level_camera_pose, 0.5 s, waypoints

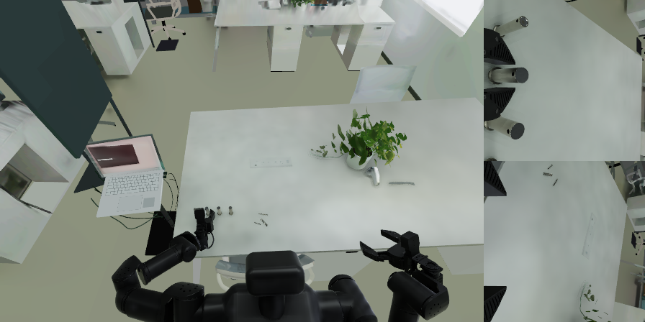R 501 962 385, -34 59 73, 91 0 42, 108. L -226 1197 626, -8 59 80, 99 0 10, 31. Camera 1234, -2 77 64, 100 3 0
R625741346466559573591500542108 L443799406492559580599500510031

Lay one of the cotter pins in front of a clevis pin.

L447783406493563577600507503031
